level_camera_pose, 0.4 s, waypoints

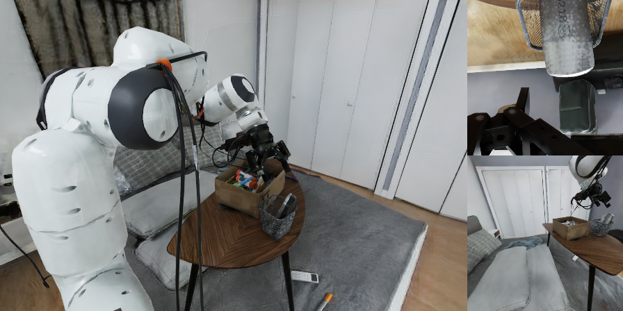R 127 382 616, 37 76 -54, 81 2 58, 88. Camera 590, -1 44 90, 100 3 0
R532596404537576446581502558088

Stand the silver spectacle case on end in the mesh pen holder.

R530590405534577445581506558088
